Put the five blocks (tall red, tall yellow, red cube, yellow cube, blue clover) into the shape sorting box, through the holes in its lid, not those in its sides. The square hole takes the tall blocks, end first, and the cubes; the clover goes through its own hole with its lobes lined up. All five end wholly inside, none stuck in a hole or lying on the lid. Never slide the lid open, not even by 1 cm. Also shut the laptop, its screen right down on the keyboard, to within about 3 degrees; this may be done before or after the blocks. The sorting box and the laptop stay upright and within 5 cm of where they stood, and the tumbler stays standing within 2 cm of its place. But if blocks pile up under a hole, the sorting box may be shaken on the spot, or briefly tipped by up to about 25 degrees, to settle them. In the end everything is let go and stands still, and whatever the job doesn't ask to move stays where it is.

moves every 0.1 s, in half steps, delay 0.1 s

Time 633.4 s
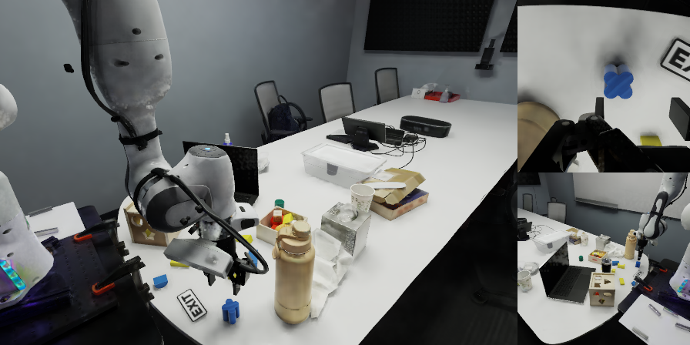C526 R477635370502600500409501542065e432471354

R521534489
R519534489
R517530490
R515526492
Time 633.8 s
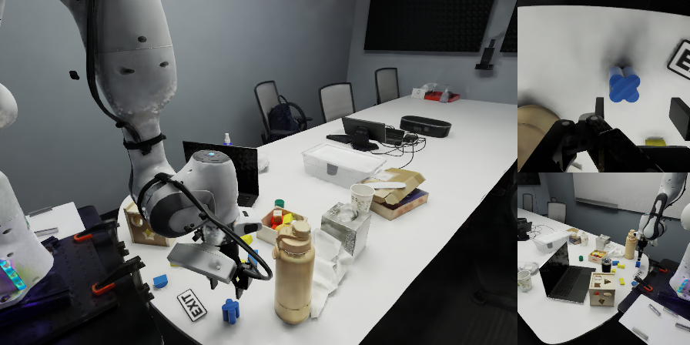C526 R478637369501600500409501542065e434473354

R513522492
R513518492
R511518492
R511516492
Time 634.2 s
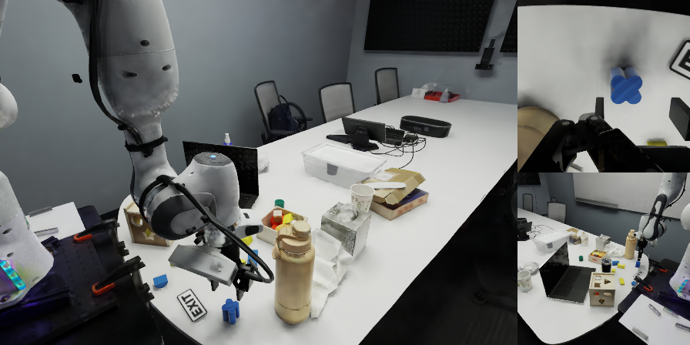C526 R479638369501600500409501542065e435474353

R509516495
R506512497
R502508500
hold
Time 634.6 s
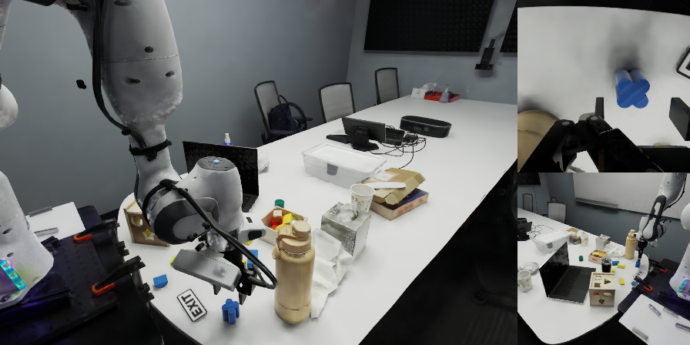C526 R480640368501600500409500542065e436475353

hold
R498496502
R498494500
R498496498
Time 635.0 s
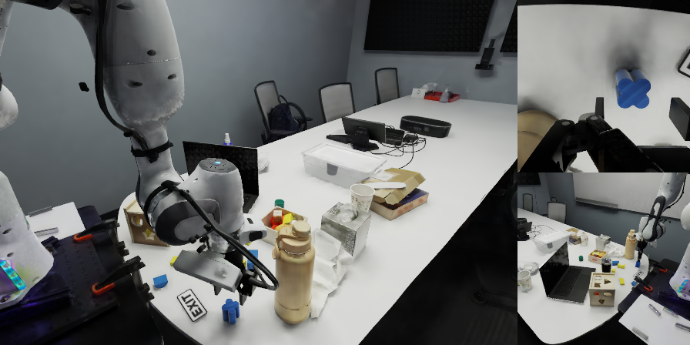C526 R480641369500600501409500542065e436476353

R500496498
R500494498
R500494498
R500494500
R500494500
R500496500
R498496498
hold
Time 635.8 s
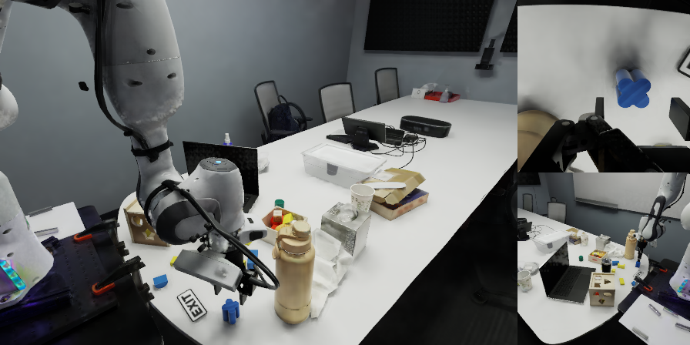C526 R480640368500600500409500542065e436476353

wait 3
R496504501
R496508501
R498518500
R498530502
R500540502
R502550502500498500500
R507554505
R513556506
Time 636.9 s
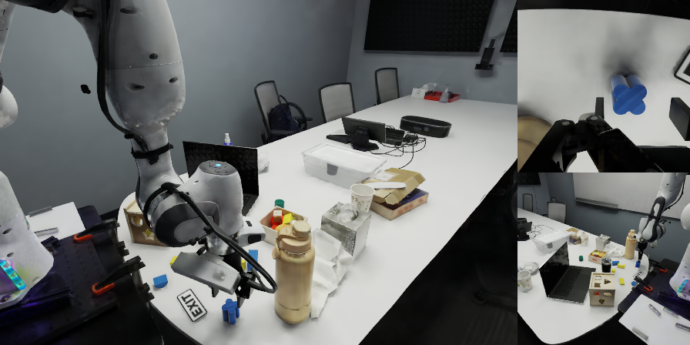C526 R478643368498600499409499542065e437477353

R517554506
R517554506
R517546506
R517540506
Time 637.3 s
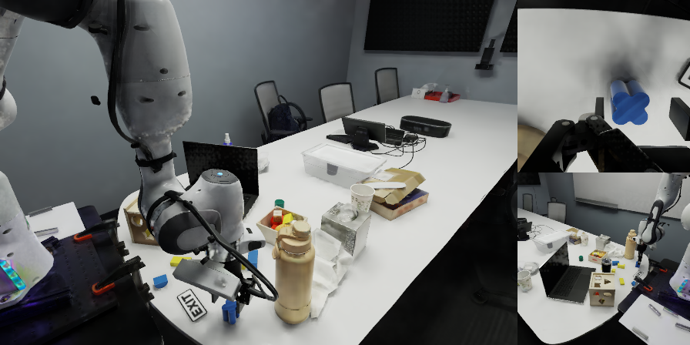C526 R478648368498600499409498541065e440481355

R517532508
R517526506
R517522506
R515520506
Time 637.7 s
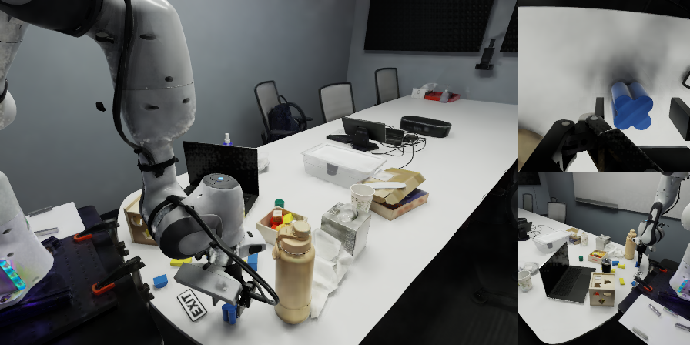C526 R478649368498600499409498541065e441483355

R515520506501502496460
R515520506501502496460
R513520506501502496460
R509516505502502498460
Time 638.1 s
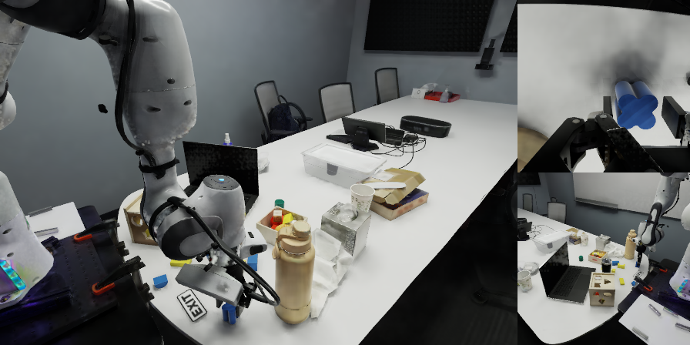C526 R480651368499600500409499541042e442484356

R505510503500502498460
R500506500500500500465
R500506500500500500465
R500506500500500500465
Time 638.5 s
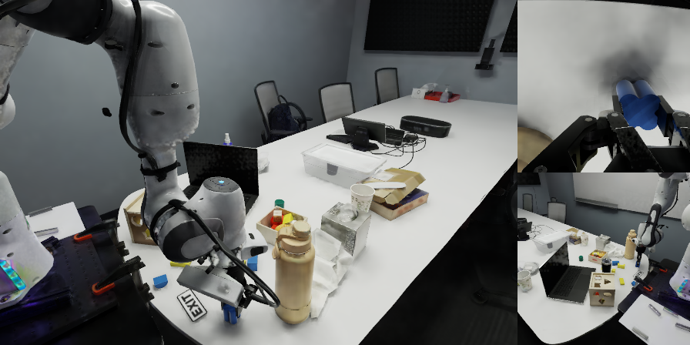C526 R480651369500600500409500542036e442485356

R500506500
R500506500
R498506500
R498506500
R495496507
R490488512
R474468532500498502490
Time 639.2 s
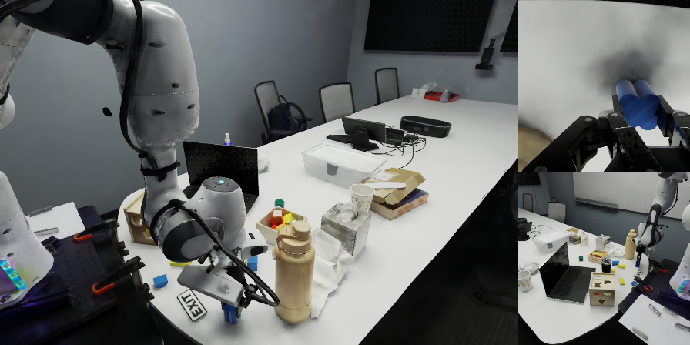C526 R480651369500600500409500542036e442484358

R459450550500496502490
R436424574498494502490
R418402588496492503490
R405386596494490503490
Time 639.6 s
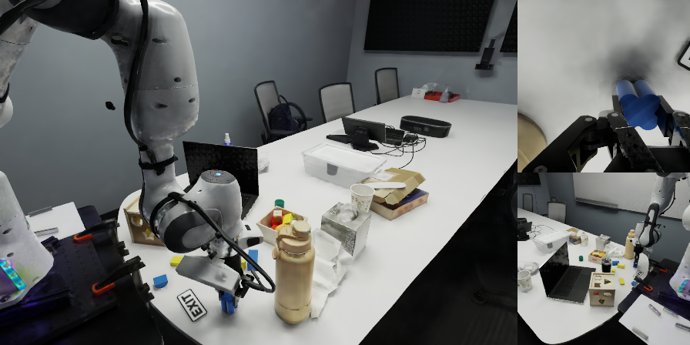C526 R476648379500600500408500540036e439481363

R398380595494490503490
R402388577492492503490
R409398559491494505490
R418408546491494505490
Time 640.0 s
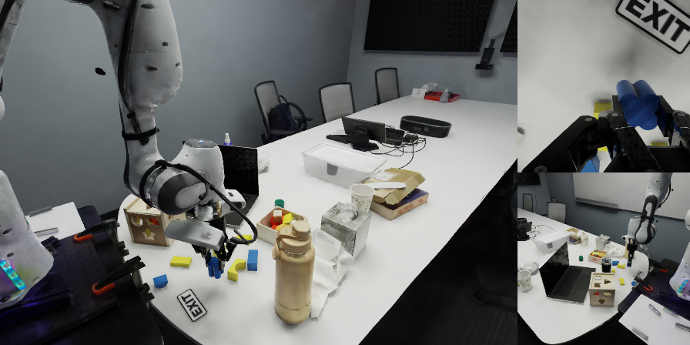C526 R465636396500600500406500535036e430471371

R437428523491496505490
R439432523490496503490
R435432527490496503490
R429430538490496503490
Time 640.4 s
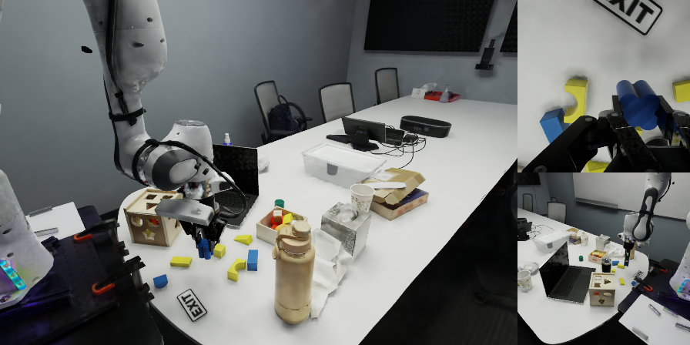C526 R459629403500600498405500532036e423464374

R439438527492496503490
R439436527490496503490
R439436527490496503490
R434432536490496503490
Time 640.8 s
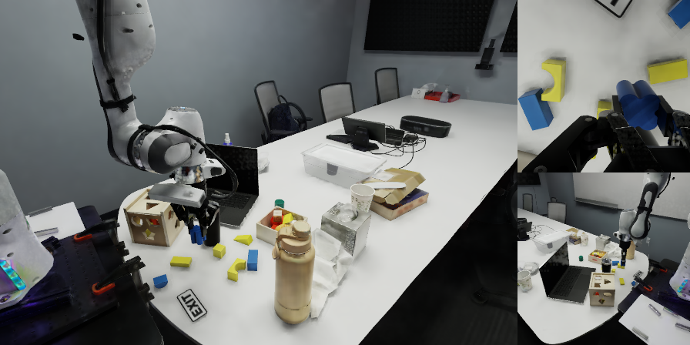C526 R452624412499600497404500530036e416460376

R445442522490496501490
R443442522490496501490
R441442525490496501490
R434440536490494501490
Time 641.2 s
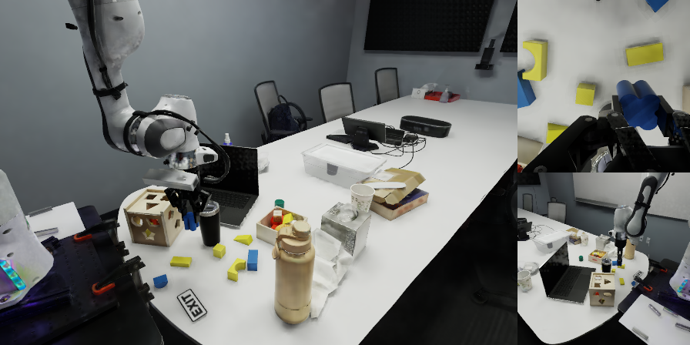C526 R446618421498600497404499527036e411457377

R446448520490496501490
R445450524490496501490
R445452526488496502490
R441452537488494502490
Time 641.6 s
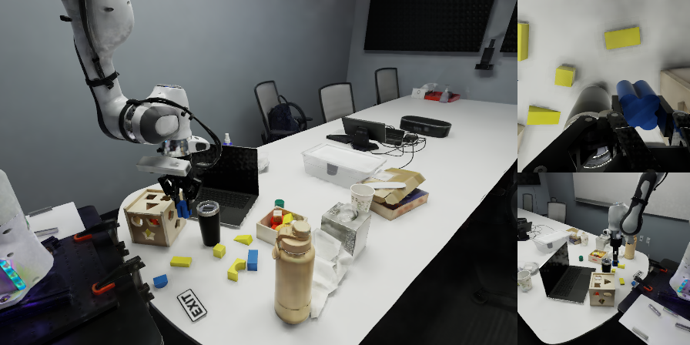C526 R439614430498600496403499525036e406454379

R455458525490494499490
R456460531490494499490
R456464534488496500490
R450464546488494502490
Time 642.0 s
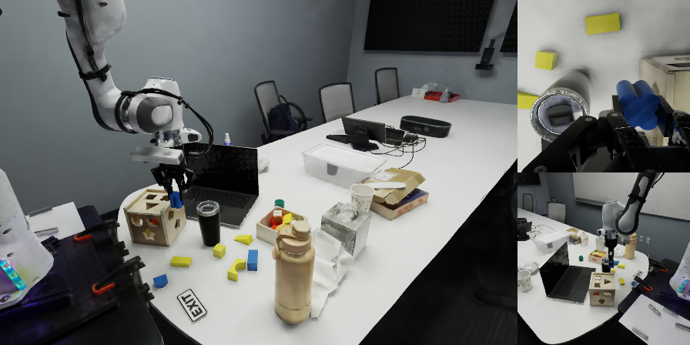C526 R432611438498600494402499522036e402453381

R460470532490496501490
R459478538490496501490
R457488540490496501490
R454496545488496502490
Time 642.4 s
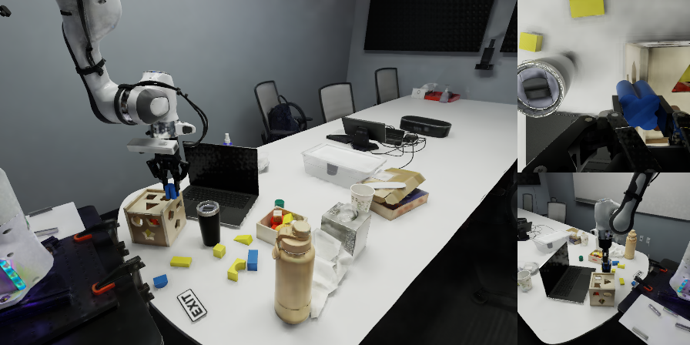C526 R426608447498600493402500520036e400454383

R461498536488496502490
R468504529490496501490
R479508521490496501490
R484510514490496499490
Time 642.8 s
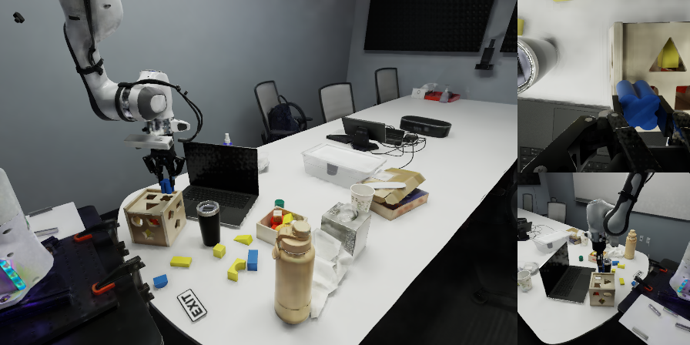C526 R420609455498600492402499519035e401455388

R485508510490496499490
R487504508490496499490
R492502501490496499490
R496500499492496499490
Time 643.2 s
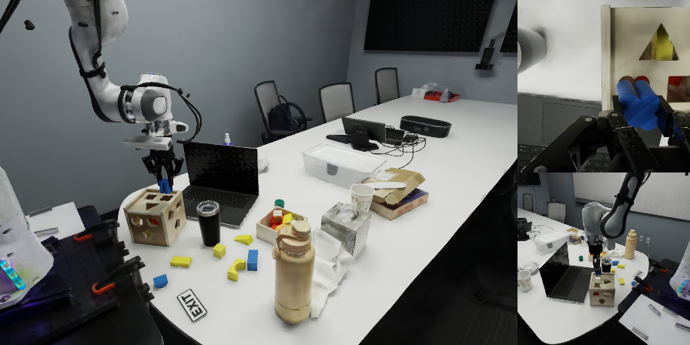C526 R417611459497600492402498518035e403458391

R497502496492498497490
R497502494492498497490
R497502492492498497490
R499500490492496497490
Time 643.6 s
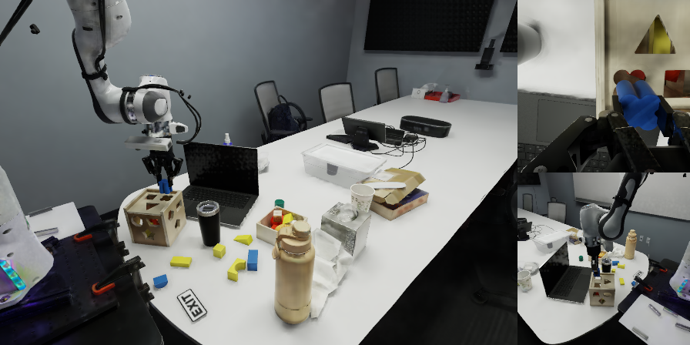C526 R416613461497600492402498518035e404459393

R502496486492496497490
R506492483492498497490
R508490483492498497490
R507490481492498497490
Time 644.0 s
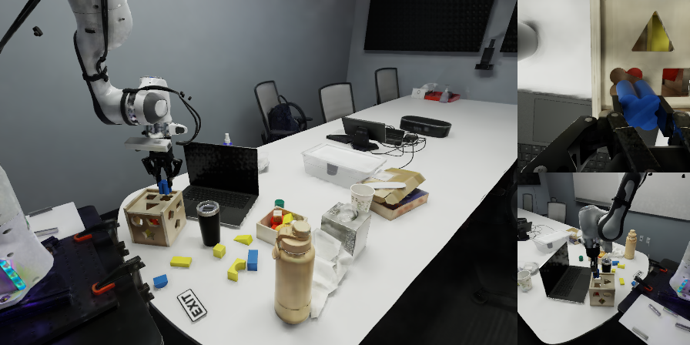C526 R416614462497600491402498518035e404460393

R505490481492498497490
R504490483494498499490
R505490489
R503490492
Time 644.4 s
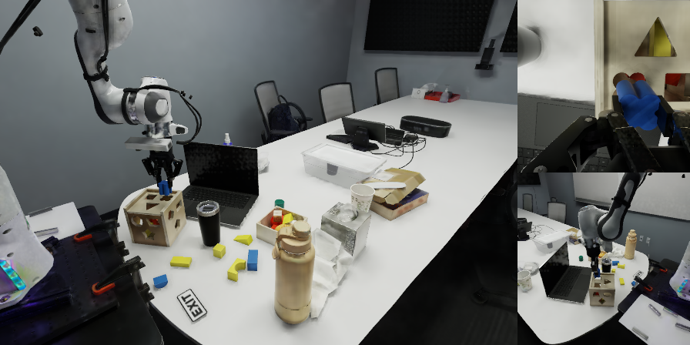C526 R416614460497599488402499517035e404460393

R501490494e485492496
R499492496e488492498
R497494496
R495498495
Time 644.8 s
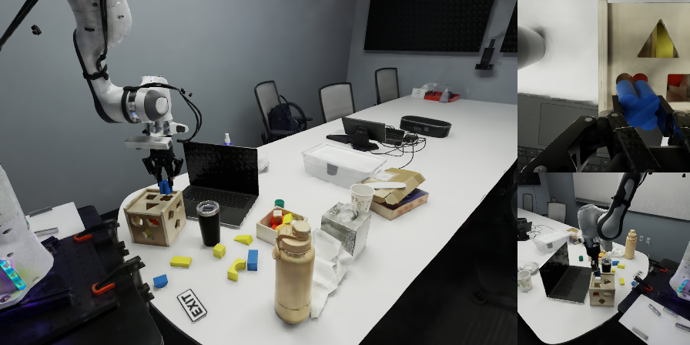C526 R417612460498599488401501517035e403459393

R495500495
R497502494
R497502496
hold
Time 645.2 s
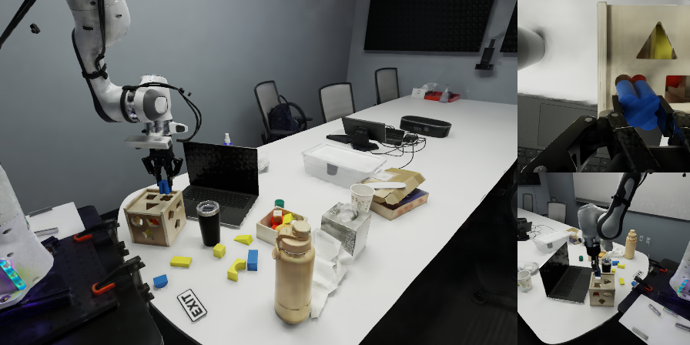C526 R417612460498599487401500517035e402459393

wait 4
R500504502
R500506502
R498512502
R499518504
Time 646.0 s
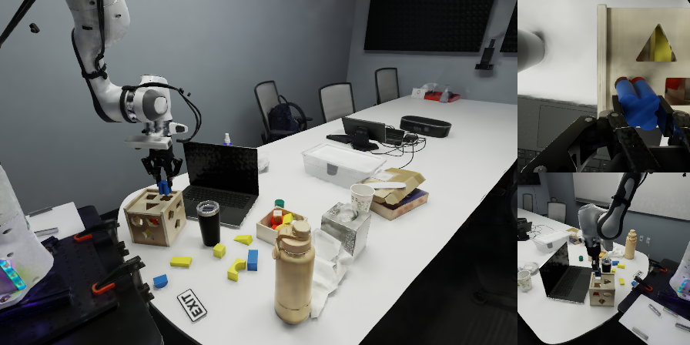C526 R417612459498599487401500517035e402459393

R497522507
R497526507500498500490
R497528508
R497530510
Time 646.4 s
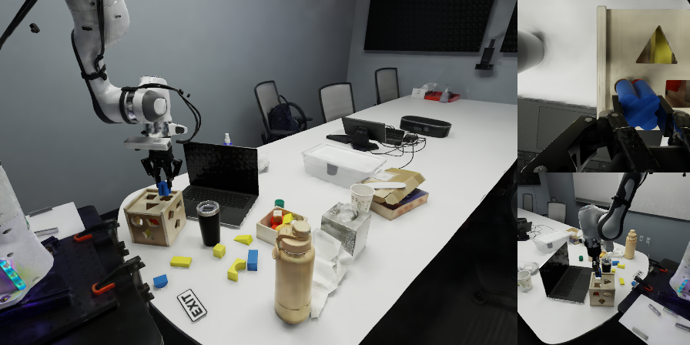C526 R416613459498599487401500516035e402459394

R500528512
R502526514
R504524516
R506524515
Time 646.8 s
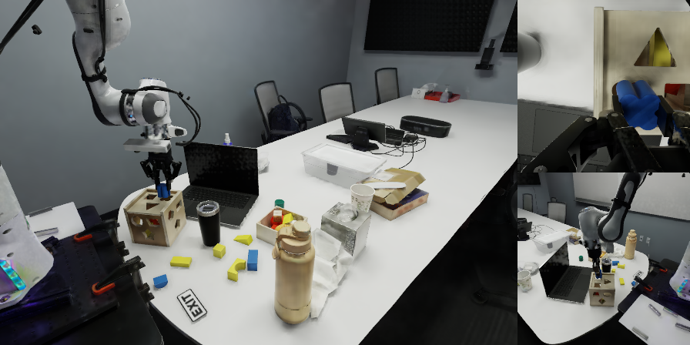C526 R415615458497599487401499516035e402460395

R506524517
R505524520
R505524520
R505526520
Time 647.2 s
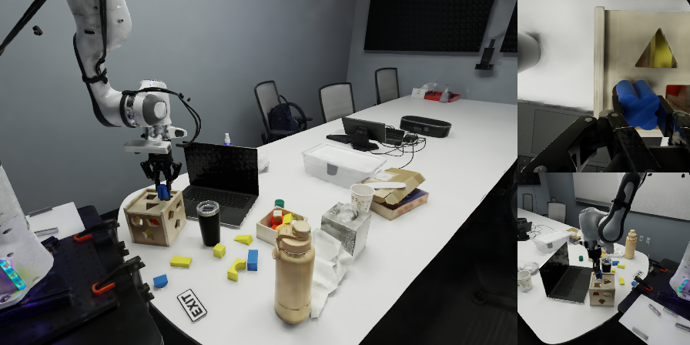C526 R415616458497599487401499515035e403460395

R505526518
R506528517
R506526517
R505526518
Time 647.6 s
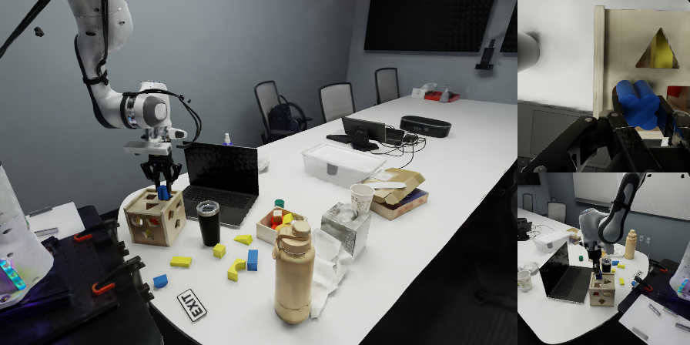C526 R416617458497599487401499515035e403461396

R505522518
R505520518
R505520518
R505518518
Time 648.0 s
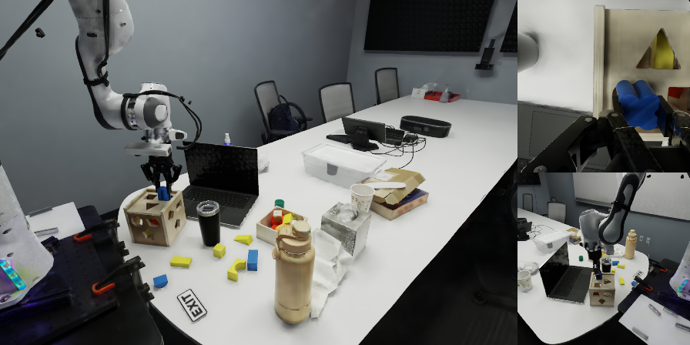C526 R416618458498599487401500515035e404462396

R504518516
R501516510
R501516504
R500508502
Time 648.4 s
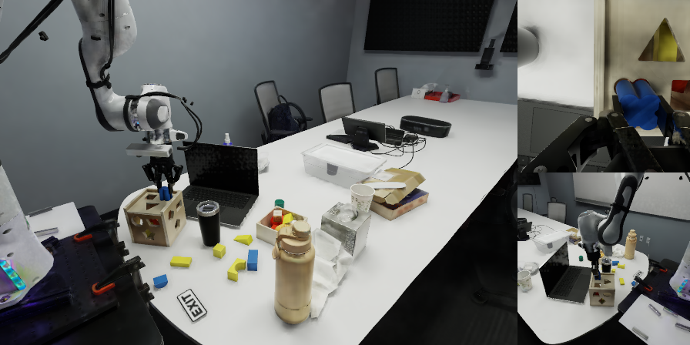C526 R416620460498599487401500516035e405463398

hold
R502490502
R502488502
R502488500
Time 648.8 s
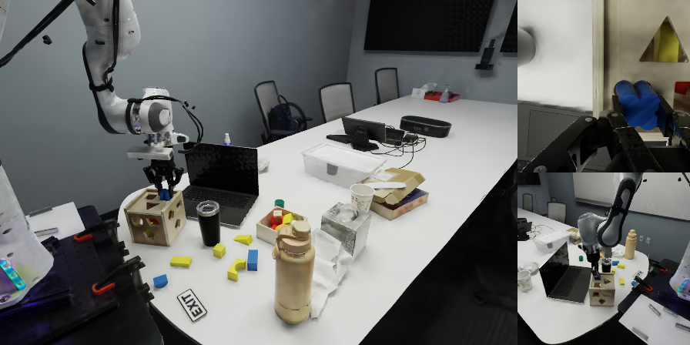C526 R416621460497599487401499516035e406464399

R502488500
R502488500
R500490498
R499492496
R497496494
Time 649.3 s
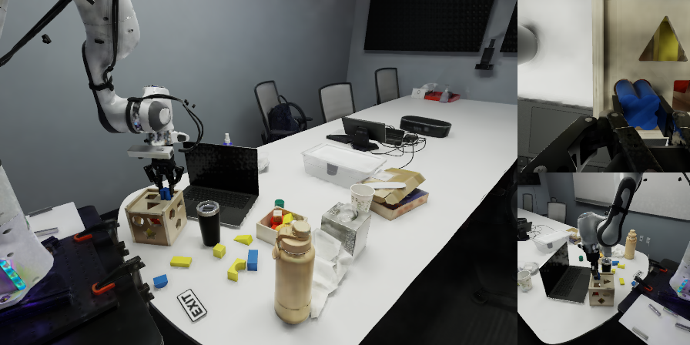C526 R416620461498599488401500516035e406464398

R497498492
R497500492
R497500490
R497500490
R497502492
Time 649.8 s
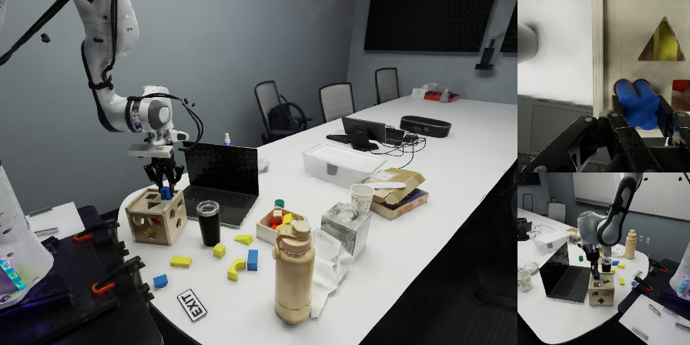C526 R416620461498599488401500516035e405464398

R497500494
hold
hold
R498500498500500500514
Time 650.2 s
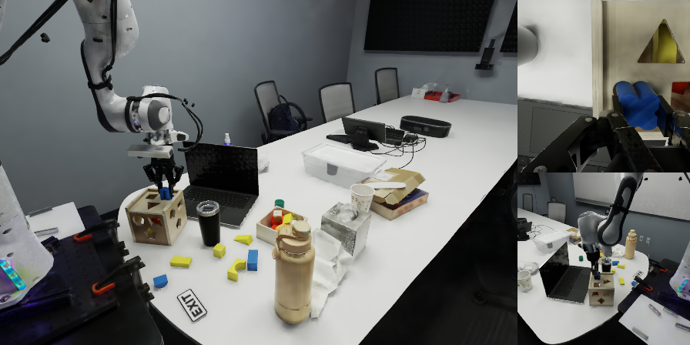C526 R416620461498599488401500516035e405463398

R498500498500500500512
R498500498500500500512
R500500500500500500505
hold
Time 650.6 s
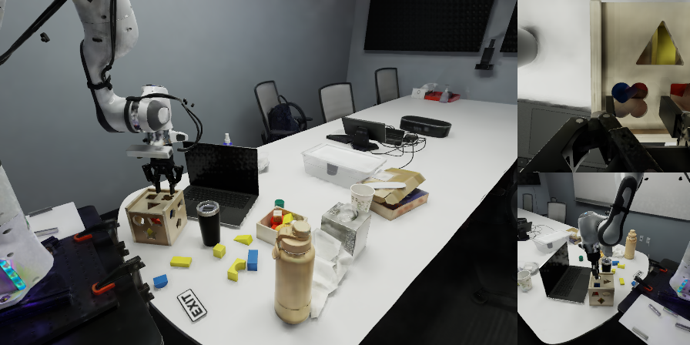C526 R416620460498599487401500516047e405463398

R503500504
hold
hold
hold
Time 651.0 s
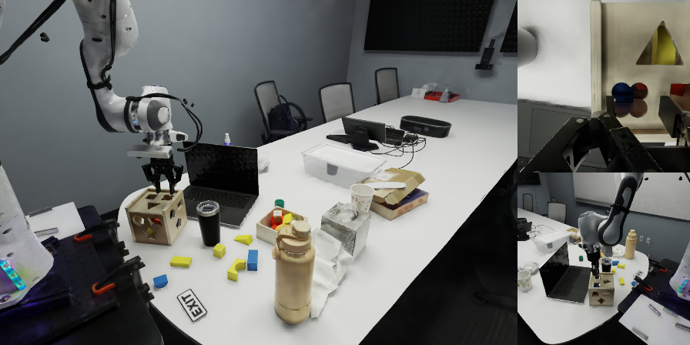C526 R416620460498599487401500516047e405463397

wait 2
R508494501
R514484498500498500500
R533470491502490500500
R546456481504484499500
R560450467506474501500
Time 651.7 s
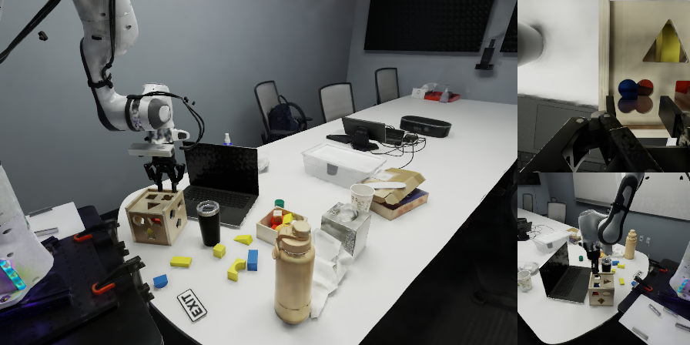C526 R420617460499599489401500513047e405462395

R566446454506468501500
R552456454506470501500
R552464450508466501500
R552468450510462503500
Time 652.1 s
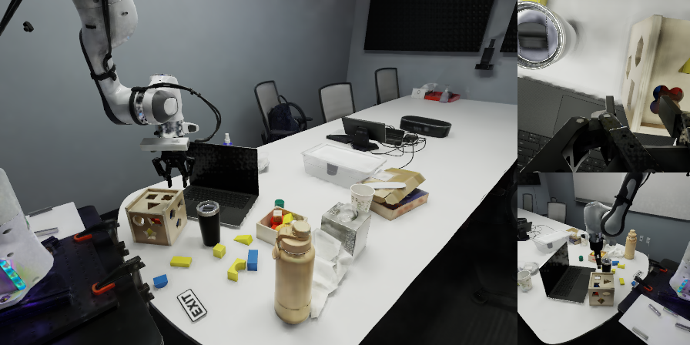C526 R431610455501600492400500498047e405458388

R541476460510468503500
R549480459512466502505
R552484456514462502505
R544488466512466502500
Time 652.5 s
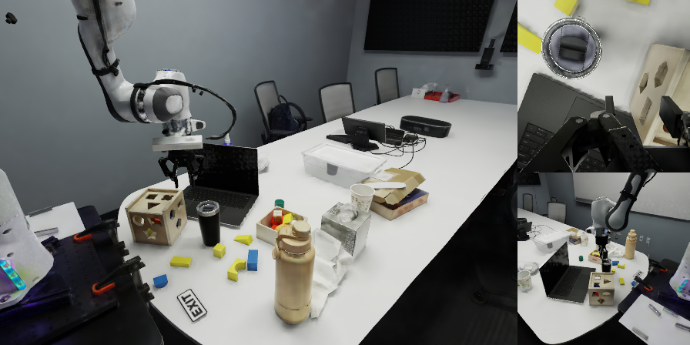C526 R440607448500600496402500481052e406455381

R551492458513464504500
R555494458515462504500
R546496465515466504500
R551504460515464504500
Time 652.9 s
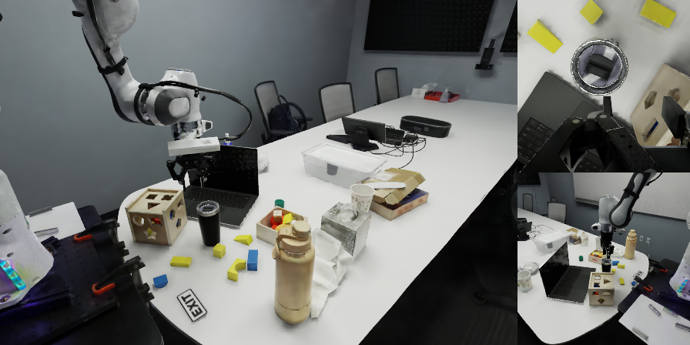C526 R449606440498600500407498464052e408455376

R553510460515462504500
R542512470513468504500
R546528471515466504500
R549540473515462506500
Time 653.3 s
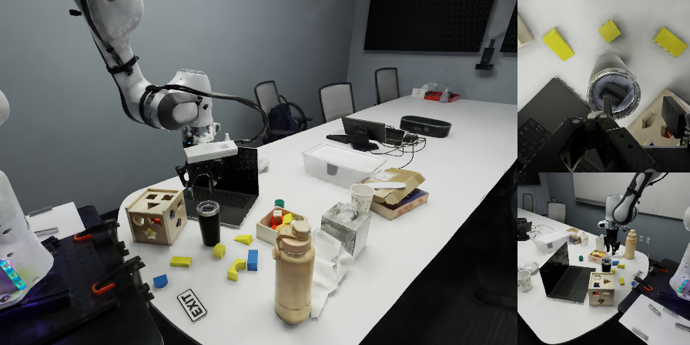C526 R457606432497600503414498449052e411455371

R540540484515468506500
R544556486515464508505
R547566489518460510505
R542562498515466508500
